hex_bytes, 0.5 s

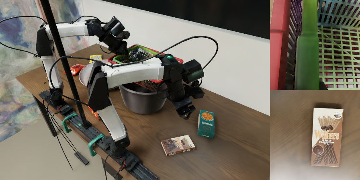R 202 518 499, 34 93 10, 29 0 -96, 88. L -46 458 888, 52 72 46, 78 -18 -60, 10. Camera 759, 1 64 77, 100 -1 0

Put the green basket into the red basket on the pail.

8008008008008008000067FA80F7FB7F58017FDB67
